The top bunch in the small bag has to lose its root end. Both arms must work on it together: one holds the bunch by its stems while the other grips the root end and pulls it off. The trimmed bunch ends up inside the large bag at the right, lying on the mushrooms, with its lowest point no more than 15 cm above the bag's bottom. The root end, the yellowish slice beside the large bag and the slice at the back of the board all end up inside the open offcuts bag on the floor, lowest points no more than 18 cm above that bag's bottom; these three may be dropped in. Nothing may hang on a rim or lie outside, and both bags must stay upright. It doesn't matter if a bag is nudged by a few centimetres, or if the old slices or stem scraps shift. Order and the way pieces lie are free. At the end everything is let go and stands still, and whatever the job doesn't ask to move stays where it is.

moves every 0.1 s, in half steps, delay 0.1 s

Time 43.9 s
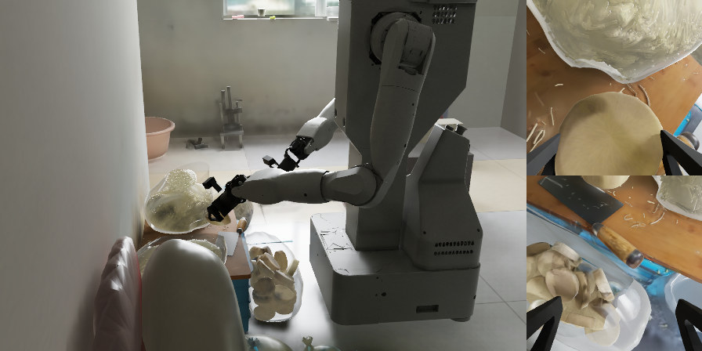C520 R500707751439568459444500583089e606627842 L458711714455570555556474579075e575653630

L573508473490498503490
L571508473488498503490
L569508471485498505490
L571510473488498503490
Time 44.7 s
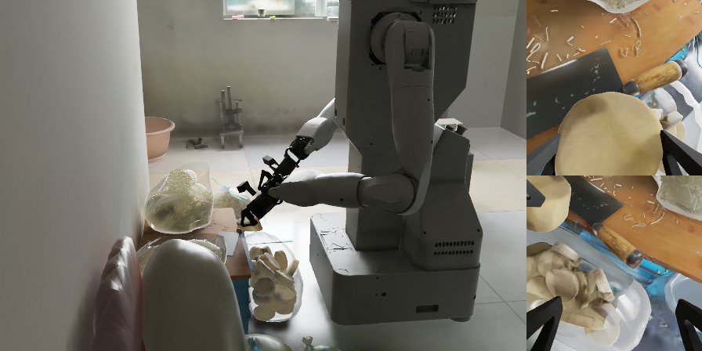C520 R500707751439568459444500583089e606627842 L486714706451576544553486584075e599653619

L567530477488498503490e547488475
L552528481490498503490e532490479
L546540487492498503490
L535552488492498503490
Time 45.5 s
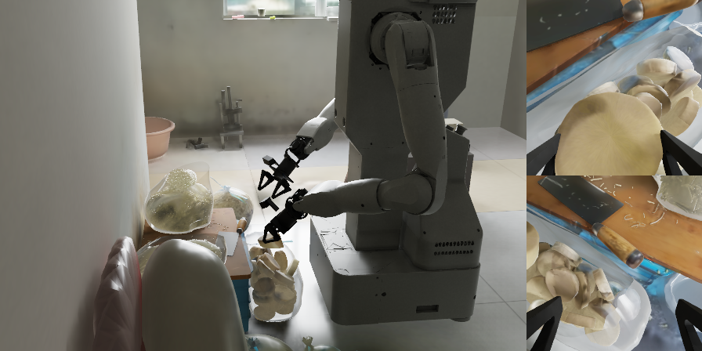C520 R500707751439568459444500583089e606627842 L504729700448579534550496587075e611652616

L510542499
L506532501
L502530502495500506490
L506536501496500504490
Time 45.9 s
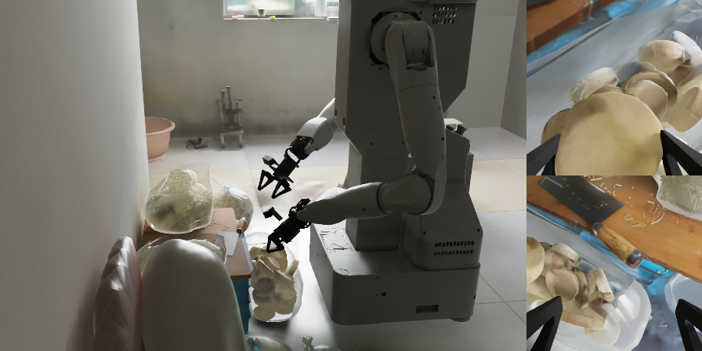C520 R500707751439568459444500583089e606627842 L506738701448579532549497587075e611653619

L506528501
L502520498
L500516498496502504490
L502516502
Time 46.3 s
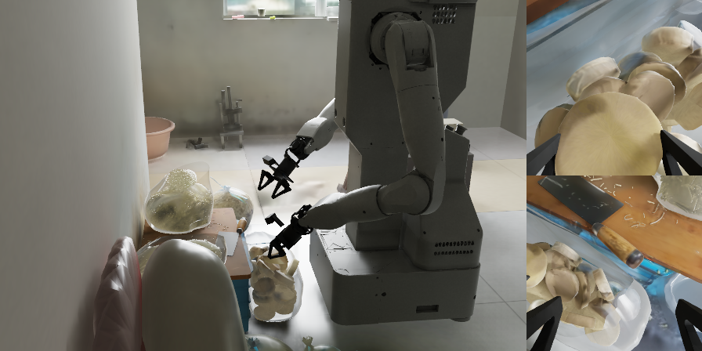C520 R500707751439568459444500583089e606627842 L508744700448579531549498587075e612653621

L502514502
L498512502
L498510500
L496506502498502502516
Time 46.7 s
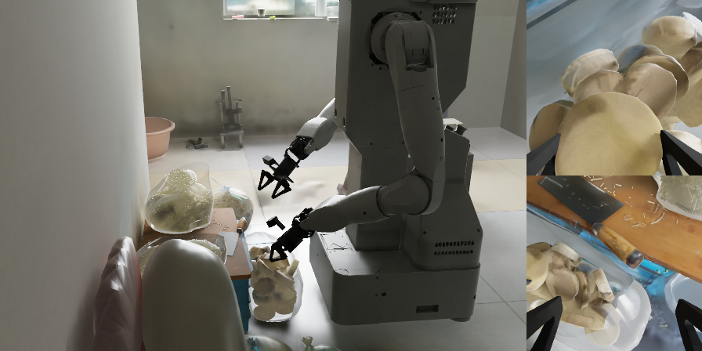C520 R500707751439568459444500583089e606627842 L509747700448580530549499587075e612654622

L496504502498502502516
L494502501498502502515
L496500502
L496500500
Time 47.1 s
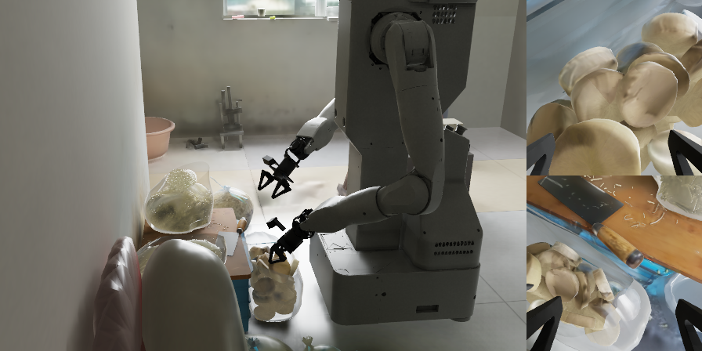C520 R500707751439568459444500583089e606627842 L509747701448580530549499587089e611654622

L496500500
L496500500
hold
hold
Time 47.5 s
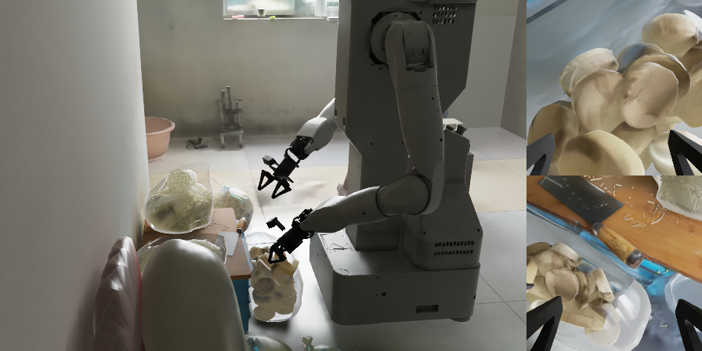C520 R500707751439568459444500583089e606627842 L508747701447580530549500587089e611654622

hold
hold
L500456498
L500412500
L497386492502498504500
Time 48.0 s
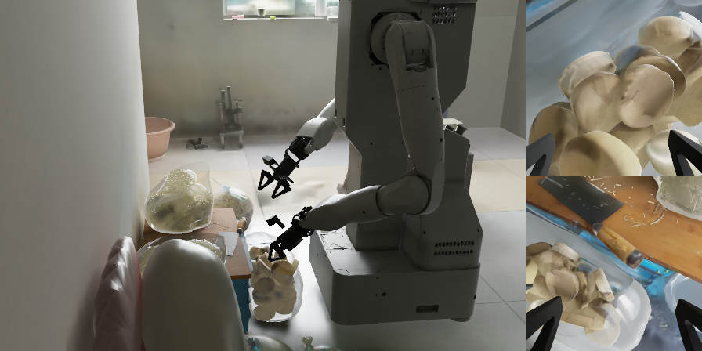C520 R500707751439568459444500583089e606627842 L508742702448580530550500586089e612653621

L500398476502496502500
L507414454504492502500
L506422440505490507500e547472455
L506430424507490511500e552464447
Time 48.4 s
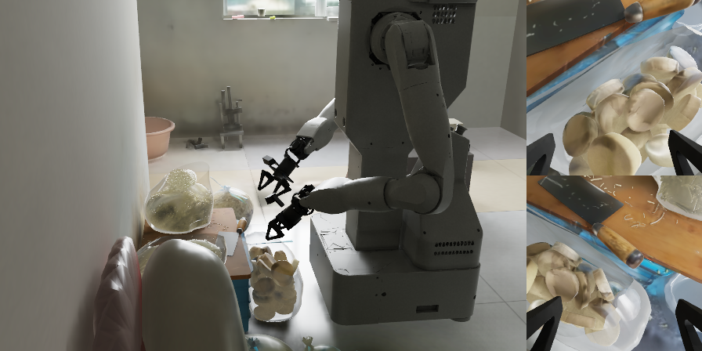C520 R500707751439568459444500583089e606627842 L506722697443577530548501588089e617650613

L509438416507490511500
L509442410507488511500
L503438408509488511500
L507464446505494507500
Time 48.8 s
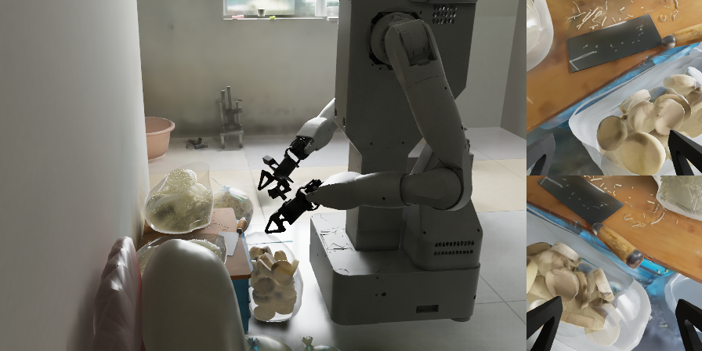C520 R500707751439568459444500583089e606627842 L504707680433569528540502592089e625643603

L514492481
L514506505
L510504505
L506502503
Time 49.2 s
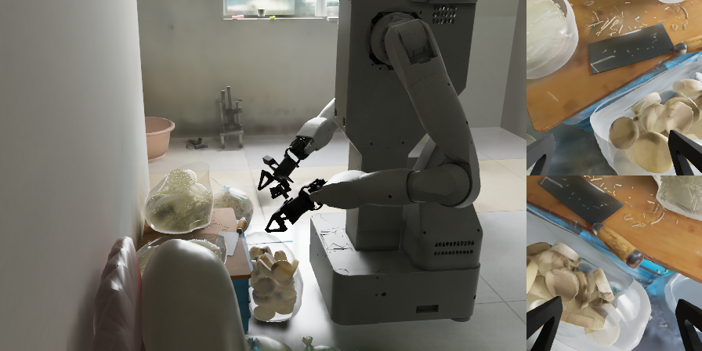C520 R500707751439568459444500583089e606627842 L504704675431567527539502592089e627639599

L504502500
hold
hold
hold
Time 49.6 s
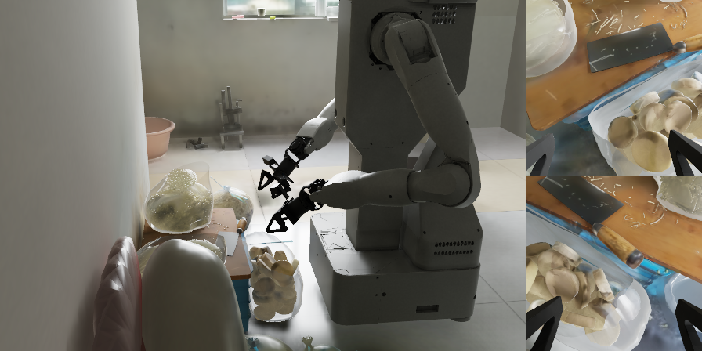C520 R500707751439568459444500583089e606627842 L505705675431567528539502592089e627639599

hold
hold
hold
hold
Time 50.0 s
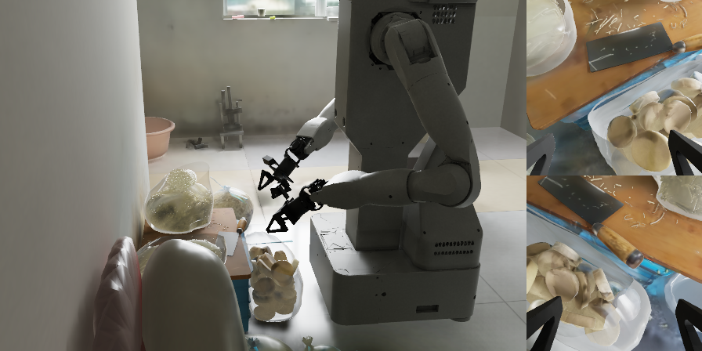C520 R500707751439568459444500583089e606627842 L505705675432567528539501592089e627639599

hold
hold
hold
hold
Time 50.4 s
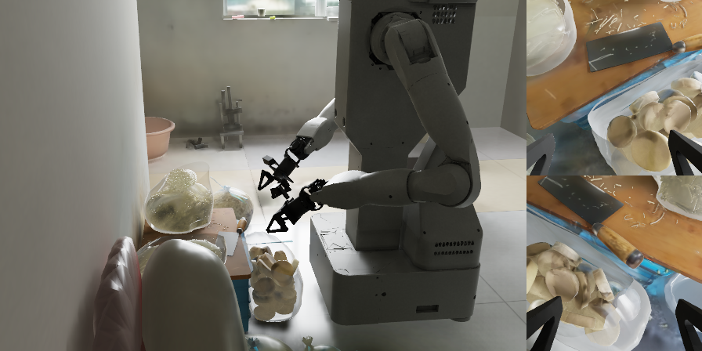C520 R500707751439568459444500583089e606627842 L505705675432567528539501592089e627639599

hold
hold
hold
hold
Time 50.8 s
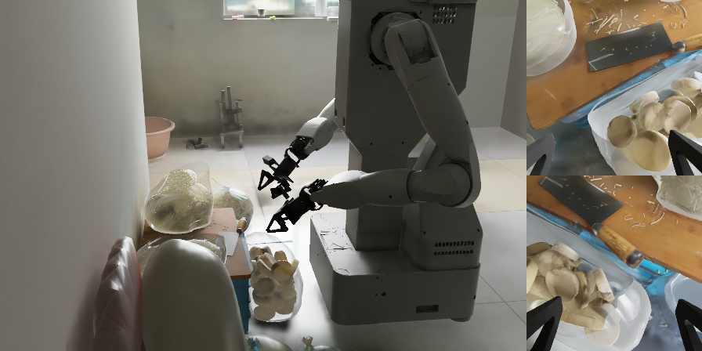C520 R500707751439568459444500583089e606627842 L505705675432567528539501592089e627639599

done
